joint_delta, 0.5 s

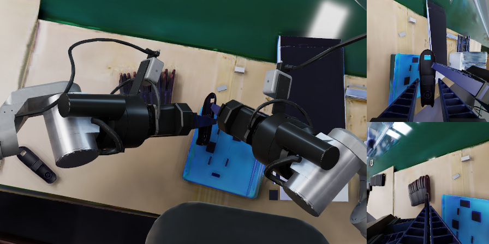R joints -25 -40 40 -121 -38 54 -22, 362 -2 123, 46 58 -67, -2 -75 -66, 7. L joints -40 62 -63 -115 64 23 25, 333 16 118, 30 -73 -62, 1 -64 76, 38. Camera 125 22 1117, 20 3 -98, 16 -99 0

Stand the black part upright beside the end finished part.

R500500500500500500500493 L503541503470519492506501
